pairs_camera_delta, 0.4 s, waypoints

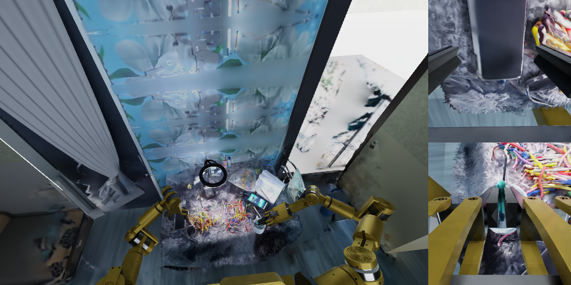R 294 512 1173, -58 58 57, -1 -71 71, 7. L -244 524 1260, 3 70 72, 100 -6 2, 88. Camera 1318, -3 -70 -71

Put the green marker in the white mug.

R: position x=+2 y=+12 z=+15 rotation rx=+0.1 ry=+0.4 rz=+0.0 grip=-7 | L: grip=-1
